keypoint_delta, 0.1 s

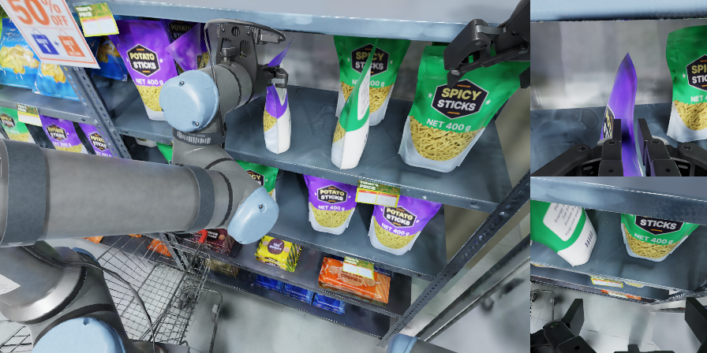R 295 235 376, 6 88 48, 99 0 -13, 88. L -6 320 608, 38 32 87, 92 1 -40, 16. Camera 559, -5 74 67, 100 6 0

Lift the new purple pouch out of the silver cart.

L500500500536500484463500516
